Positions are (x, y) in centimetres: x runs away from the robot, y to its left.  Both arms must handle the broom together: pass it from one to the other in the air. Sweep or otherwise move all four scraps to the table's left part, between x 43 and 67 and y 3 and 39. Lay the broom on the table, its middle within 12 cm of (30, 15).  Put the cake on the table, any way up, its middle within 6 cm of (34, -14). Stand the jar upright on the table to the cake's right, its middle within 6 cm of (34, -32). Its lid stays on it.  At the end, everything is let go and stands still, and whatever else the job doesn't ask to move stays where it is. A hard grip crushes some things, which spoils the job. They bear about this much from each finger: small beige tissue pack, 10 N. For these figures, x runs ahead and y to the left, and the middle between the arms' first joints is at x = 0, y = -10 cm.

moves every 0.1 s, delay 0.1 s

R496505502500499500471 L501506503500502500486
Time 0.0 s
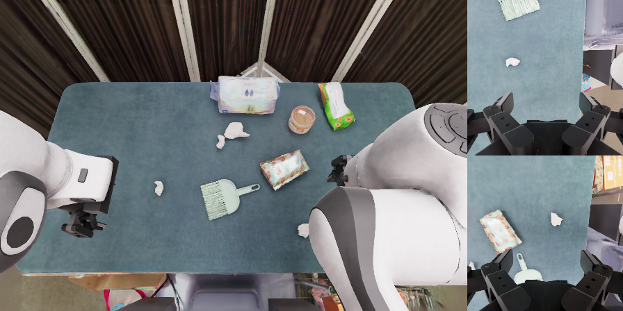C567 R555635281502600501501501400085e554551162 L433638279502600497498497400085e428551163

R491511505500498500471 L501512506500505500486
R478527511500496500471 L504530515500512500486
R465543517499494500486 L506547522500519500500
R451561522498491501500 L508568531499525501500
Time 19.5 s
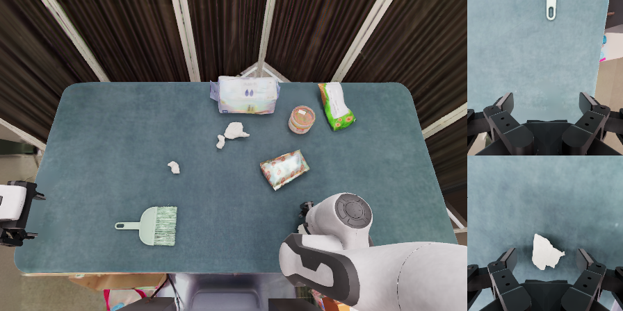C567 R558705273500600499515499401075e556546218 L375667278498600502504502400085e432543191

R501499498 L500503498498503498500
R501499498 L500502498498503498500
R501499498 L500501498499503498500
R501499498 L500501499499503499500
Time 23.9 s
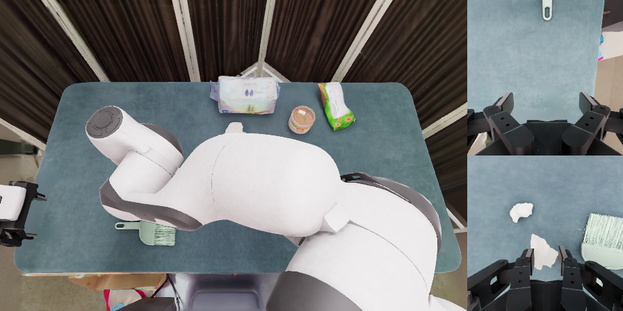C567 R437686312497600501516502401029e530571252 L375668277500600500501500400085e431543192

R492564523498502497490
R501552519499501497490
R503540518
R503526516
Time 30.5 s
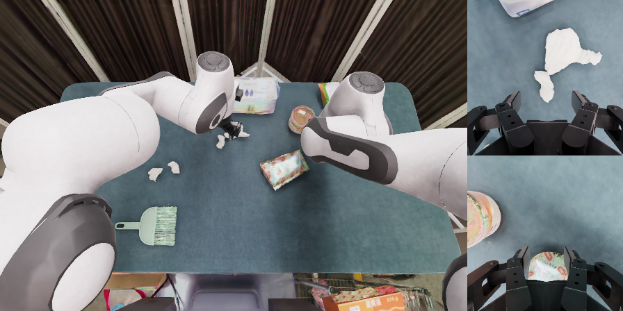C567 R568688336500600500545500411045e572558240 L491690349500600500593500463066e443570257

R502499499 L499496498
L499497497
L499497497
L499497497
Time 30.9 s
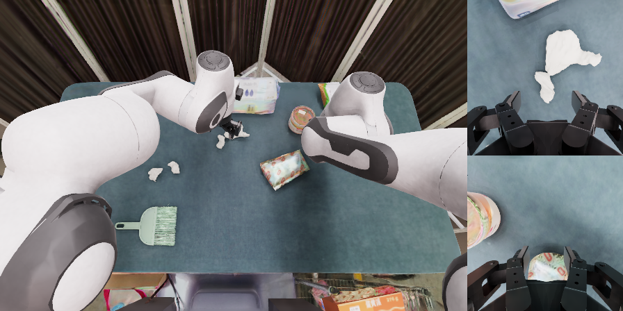C567 R569688336500600500545500411045e573558240 L491690350500600500593500463066e443570257

L499497497
L499497497
L499497497
L499498497
L500499497
L500500496
L500501497
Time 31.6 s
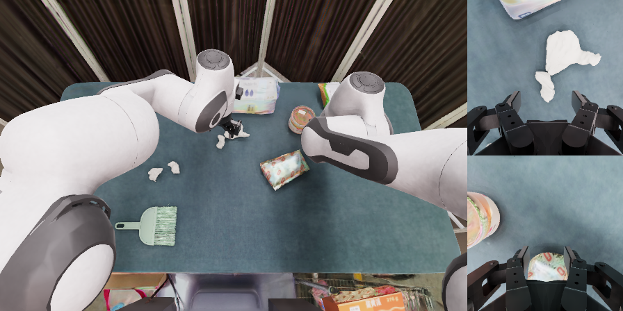C567 R569689336500600500545500411045e572558240 L491689350500600500593500463066e443569257

L500501497
hold
hold
hold
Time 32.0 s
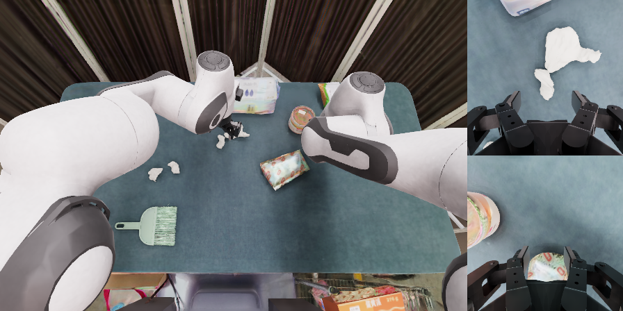C567 R569689336500600500545500411045e572558240 L490689348500600499593500463066e443569256

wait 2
L500507501
L500513501
L499526501
L499537502
L499542504
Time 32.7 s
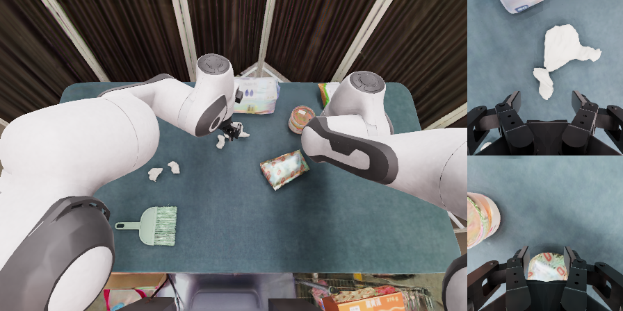C567 R569688336500600500545500411045e572557240 L490692347500600500593500463066e443570257

L500543506
L501537507
L502529508
L502519509
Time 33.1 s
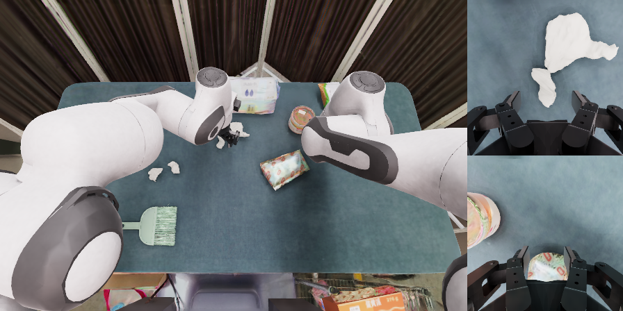C567 R569688336500600500545500411045e572557240 L490702346501600499593499463066e443573260

L502512510
L502508510
L502507510
L502507510
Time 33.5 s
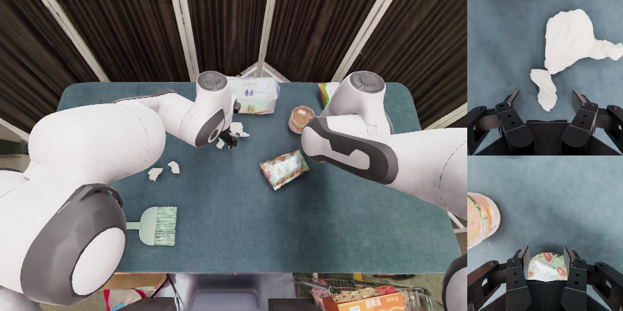C567 R569688336500600500545500411045e572557240 L489703347500600500593500463066e444574261

L503507508
L502506505
L501504503
hold
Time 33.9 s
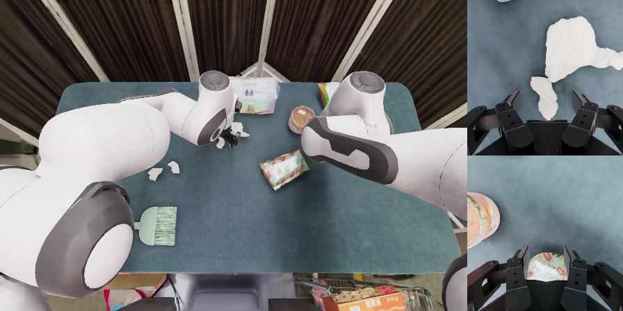C567 R569688336500600500545500411045e572557240 L490705349500600500593500463066e445576262

L499498500
L499497499
L499497498
L499497497
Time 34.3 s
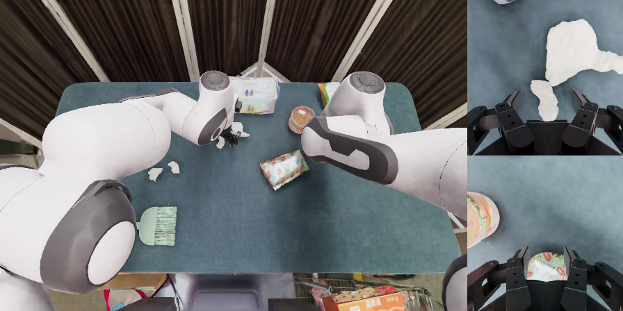C567 R569688336500600500545500411045e572558240 L490706349500600500593500463066e445577263

L499497497
L499497497
L499497497
L499497497
R499507501500499500487 L499497497500500501460
R498515501500499500487 L499497497500500501460
R498528501500498500487 L499497497500500500460
R498540503 L499498497500500500460
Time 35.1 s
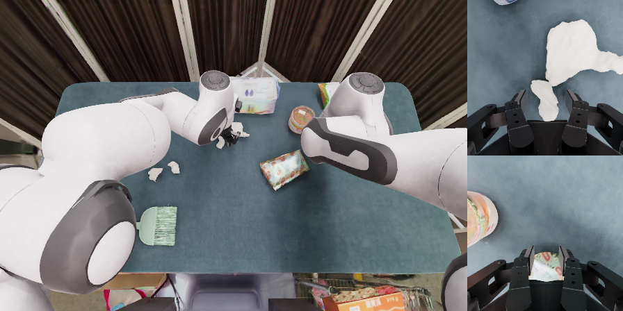C567 R569690334500600499545499411032e572558241 L490705349500600500593500463036e445577262

R498543505 L499499497499500500464
R499543507 L499500496499500500474
R496534507 L499500497499500500480
R494524506 L500500498500500500480
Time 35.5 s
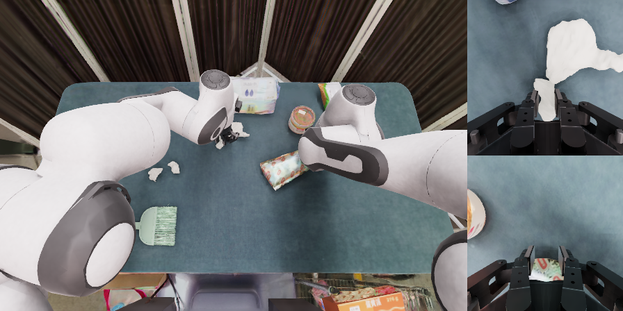C567 R568699333500600498547499412032e573561244 L490705349499600500593500463020e445576262

R489515505 L500493499500500500480
R485509503 L500485500
R478506497502499499500 L498466500
R472505491502497499500 L496449500
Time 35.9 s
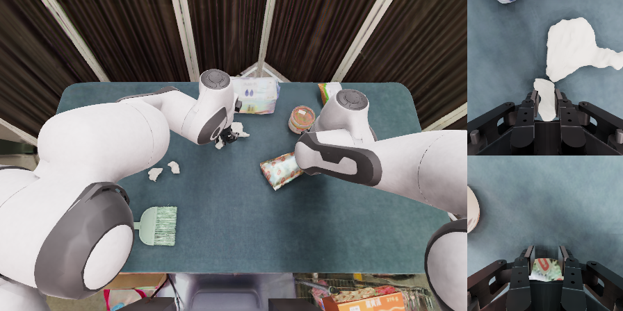C567 R564702333499600498547499412032e573562246 L490702349499600500593501463020e444574260

R466504484502496499500 L478448498
R461501478502495499500 L460453495
R459498475502494498500 L435472492499500497490
R459497473502494498500 L417488490498501496490
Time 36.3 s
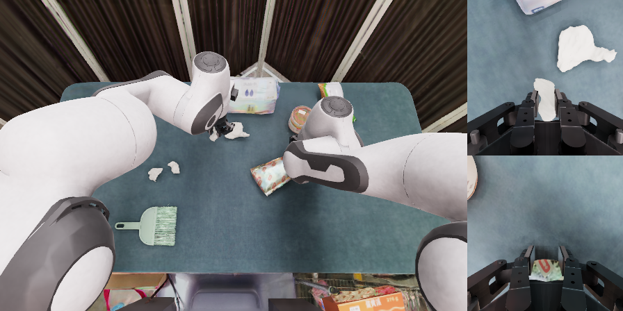C567 R554703327499600498552499414032e569561245 L481687350496600501593504464020e441567255

R459497472502493498500 L410503490498501496490
R460497471503493499500 L412510493499501496490
R461498471503493499500 L435525495500502496490
R462498470503494499500 L457537498501502496490
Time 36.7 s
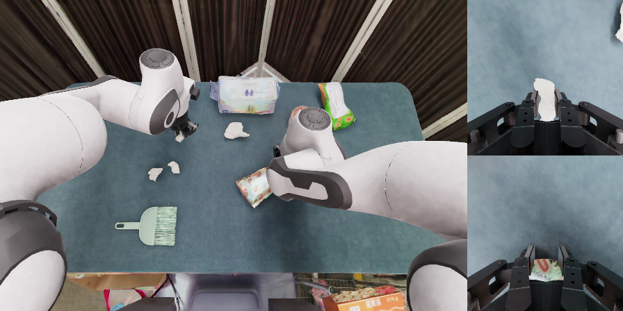C567 R541703319499600498558499418032e564558242 L452689347496600499593503465020e433563251

R463498470502494499500 L483542500501502496490
R462498470502494499500 L499544503501502496490
R462498470502493499500 L507539507501503496490
R462498469503493499500 L507533510501503496490
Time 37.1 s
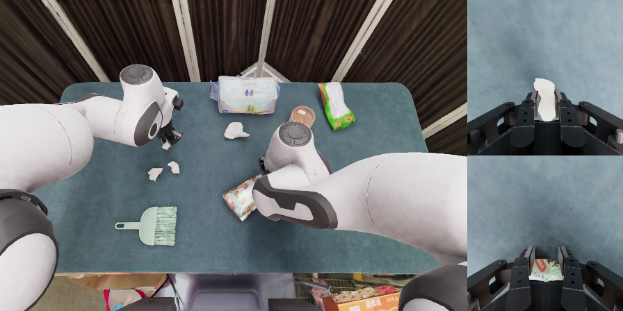C567 R530703309500600498563498422032e560555239 L446698344497600499594502465020e430564253

R464498469503493499500 L505522512501503497490
R465498469503494500500 L503514513502502498490
R473498476502495500500 L502508514502502498490
R479497482502497500500 L502506514502502498490
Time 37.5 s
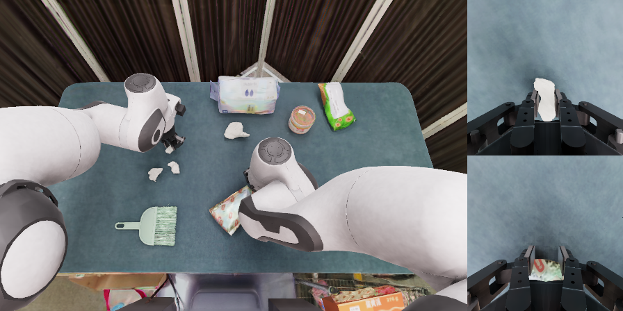C567 R520703300500600498568498427032e556553236 L446703344498600499594501465020e430566255

R487497491 L502506513501502498490
R492498498 L502506513501502498490
R494498501 L503506512
R494499502 L503507510
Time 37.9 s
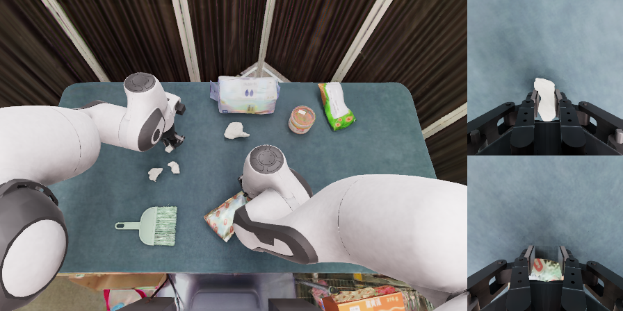C567 R518703297501600498569498428032e554552235 L446703345499600500593501463020e430567256

R494499502 L503506507
R494499502 L502504504
R495499501
R497500500
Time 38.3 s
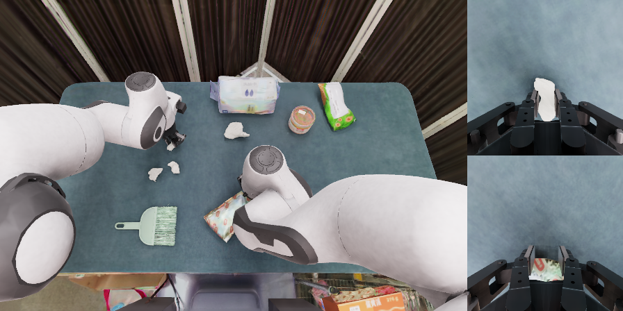C567 R517702298500600499569499427032e554552235 L447705348500600500593500463020e430569258

L500498498
L500498497
L500498497
L500498497
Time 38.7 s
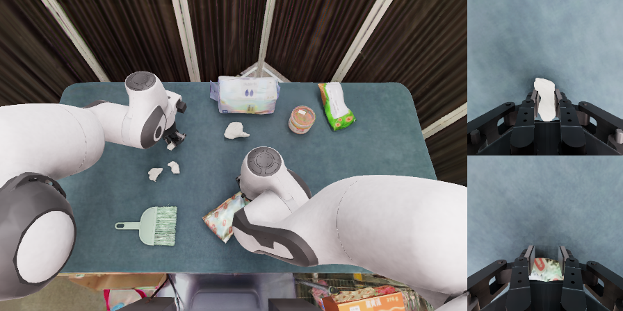C567 R516702298500600500569500427032e554552234 L447705348500600500593500463020e430569258

L500498497
L499498497
L499498497
L499498497
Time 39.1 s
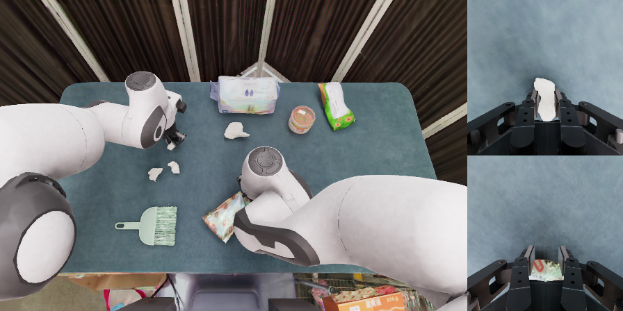C567 R517702298500600500569500427032e555552234 L447705348500600500593500463020e430569258

R504497505500499500529 L499498497500500500540
R509493510500499500529 L499498497500500500540
R510476510500499500528 L499498497500500500540
R509460510500499500517 L499498497500500500540
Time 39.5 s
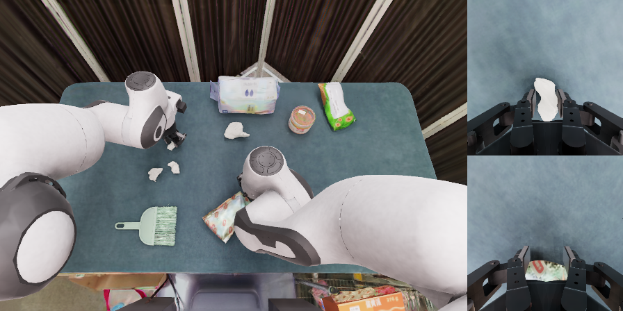C567 R518701299500600500568501427055e554551232 L447705348500600500593500463041e430569258

R509445512499497500505 L499490498500500500540
R510435513498494499500 L499483498500500500532
R520445530497491499500 L501464499501507501519
R528459546497489500500 L503448498502514501507
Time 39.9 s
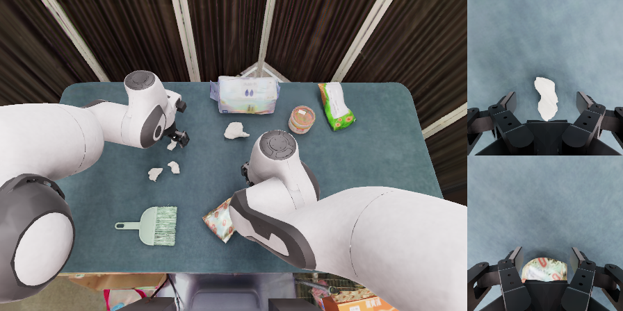C567 R522687304500600500571500430060e553548225 L447702348500600500592500462084e430567256

R535479564495489503500 L518446501503525502500
R540495575493488506500 L532451503504534503500
R543507584491488507500 L556469507504542503500
R542515588490487507500 L572487513505547505500
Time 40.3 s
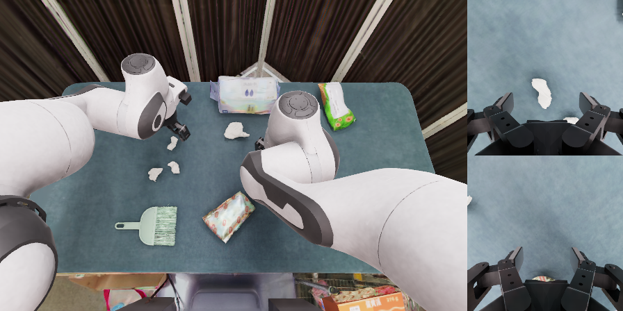C567 R535677322502600500578499437060e557550227 L455686350500600504577503436085e432562251

R540518591490487507500 L583501518505550506500
R538517592490487507500 L589507525506551506500
R538514592491486507500 L586510532506548505500
R539512592492486506500 L581513536506546504500
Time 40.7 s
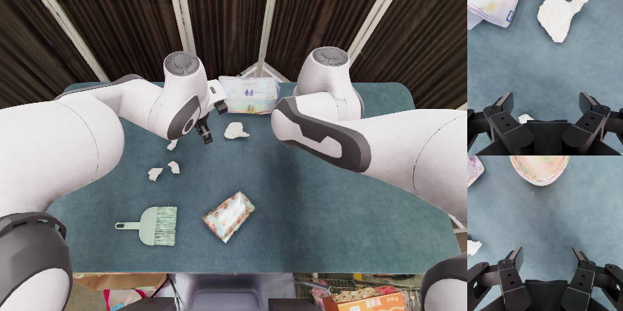C567 R551680346497600493585499447060e569562246 L481683350499599510534510407085e438563251

R537511589493486505500 L566513536505539503500
R534511585493487504500 L554513534504533503500
R527511574494488504500 L536511529503523503500
R522511565494490503500 L524509525503516503500
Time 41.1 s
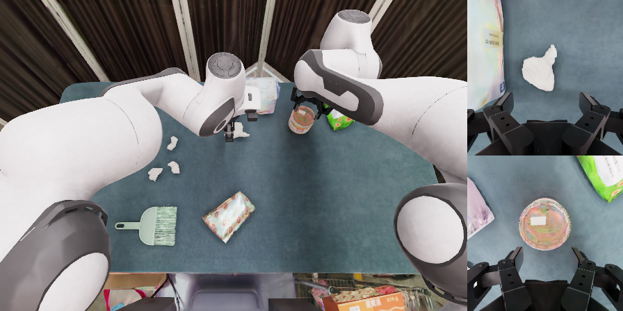C567 R564680369495599488590499456060e574580261 L501685355502599514498514401085e443569256

R513511549495492503500 L513507521502509502500
R507510536496493502500 L506506517502505502500
R500508522498494501500 L502505515501502502500
R497505513498495501500 L501505513
